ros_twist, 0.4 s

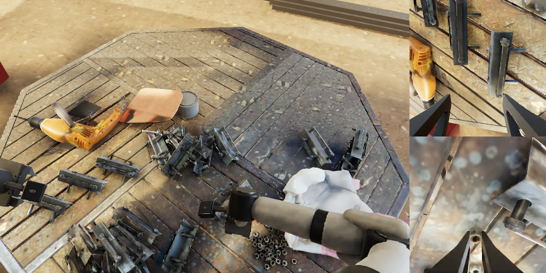R 381 -125 14, 0 0 -100, 98 -21 0, 11. L 445 420 172, 43 -15 -89, -85 28 -45, 53. Camera 6 -22 879, 64 -2 -77, -3 -100 0

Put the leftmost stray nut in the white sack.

right_twist: {linear: {x: -0.004, y: -0.052, z: 0.161}, angular: {x: 0.00, y: 0.01, z: -0.38}}
right_gripper: {position: 0.000}
left_twist: {linear: {x: 0.000, y: 0.000, z: 0.000}, angular: {x: 0.00, y: 0.00, z: 0.00}}
left_gripper: {position: 0.054}
